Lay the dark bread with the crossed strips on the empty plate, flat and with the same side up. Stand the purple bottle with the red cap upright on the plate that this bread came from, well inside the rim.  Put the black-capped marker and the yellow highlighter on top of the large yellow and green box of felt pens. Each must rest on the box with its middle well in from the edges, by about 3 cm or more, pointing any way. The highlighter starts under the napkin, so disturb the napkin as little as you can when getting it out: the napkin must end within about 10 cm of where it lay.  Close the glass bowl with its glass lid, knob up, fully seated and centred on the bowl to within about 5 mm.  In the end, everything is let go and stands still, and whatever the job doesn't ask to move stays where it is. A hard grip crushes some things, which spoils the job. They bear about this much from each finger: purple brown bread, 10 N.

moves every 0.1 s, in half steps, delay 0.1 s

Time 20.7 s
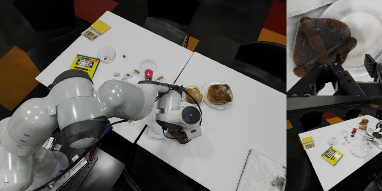C564 R551756330518593532544463582045e451624291

R450474415546498474500
R459476419546498474500
R470480424546500474500
R483492438547500472500
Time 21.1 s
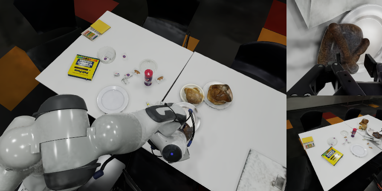C564 R543755318527582550539443572045e449620271

R496504459551500472500
R512522483551500472500
R523534497551502472500
R533528505539504480500
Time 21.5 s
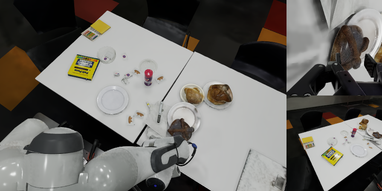C564 R536756311535566567531425558045e447623252

R542524508534504482500
R551516507530506482500
R552512505524506484500
R550512500518506488500
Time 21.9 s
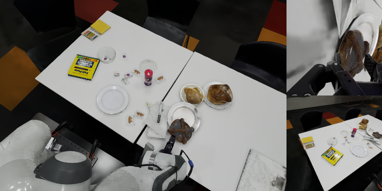C564 R535761312538553576525415547045e449632242

R547508497513506490500
R546508494509506493500
R544508493509506495500
R543506492507506494500
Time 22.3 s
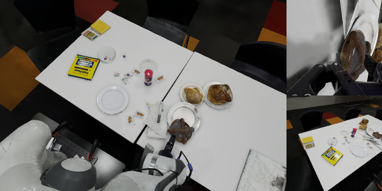C564 R536764312539549578523413544045e451637239

R541508492507506494500
R541512492507506494500
R540510489506506496500
R540508489506506496500
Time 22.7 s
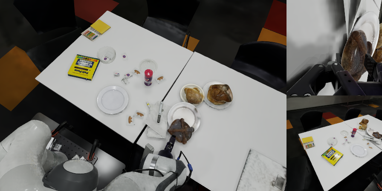C564 R536765313539549578522413543045e451638239

R540504489506506496500
R538502488506506496500
R538500488506506496500
R538500488504506495500
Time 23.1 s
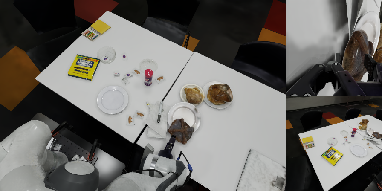C564 R537766313540548578522412543045e452640238

R533500488503506497500
R523502493
R512502499
R504502502
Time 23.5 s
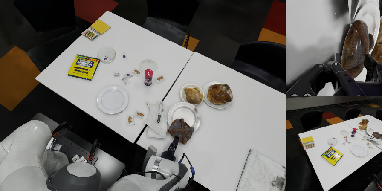C564 R541766311542546578522411541045e452641238

hold
hold
R497500501
R497500501
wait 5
R498498499497500503500
R500496500492500503500
R503496508492500503500
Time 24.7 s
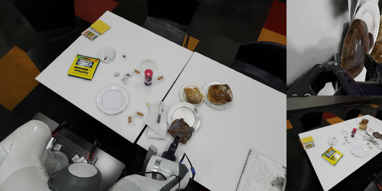C564 R541766312543546578522411540045e453642238

R507498514494500504500
R509498519
R512498518
R512498516
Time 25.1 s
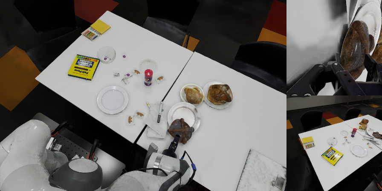C564 R542766314542548577522412543045e454641240

R511498509
R512498507
R513500510
R515500511
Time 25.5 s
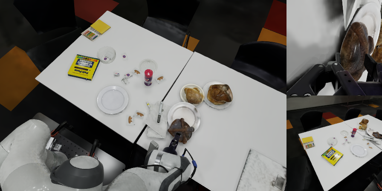C564 R543766316541549577522413544045e454641242

R514500508
R511500505
R510502502
R509502500
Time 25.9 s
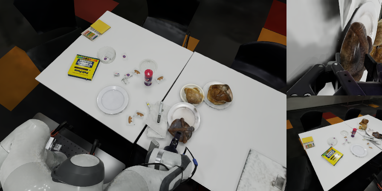C564 R543766317541549577521413544045e455641242

R507502499
R507502499
R507502499
R506502501
R504502502
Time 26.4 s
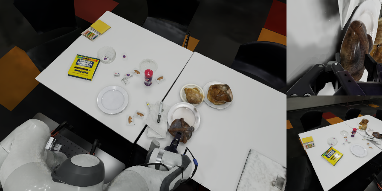C564 R544766317542549577523413543045e455641242

hold
hold
hold
hold
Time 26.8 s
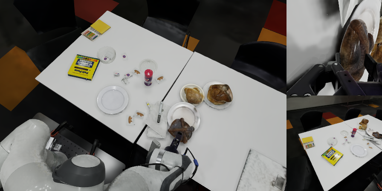C564 R545766317542549576524413543045e455642242

R499496502
R498492499497498501500
R501492507
R505494513
R505494513
R506496516
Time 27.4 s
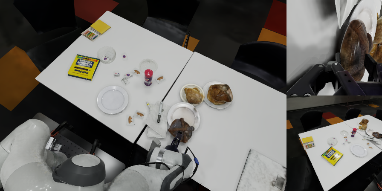C564 R545766318542549576524413543045e455642243

R506498516
R506498516501500498500
R509498515
R510500513503500497500
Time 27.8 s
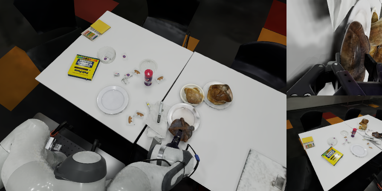C564 R546766321541550576524413544045e456642244

R510500511506500496500
R508500508506500496500
R507498505504500495500
R504496502
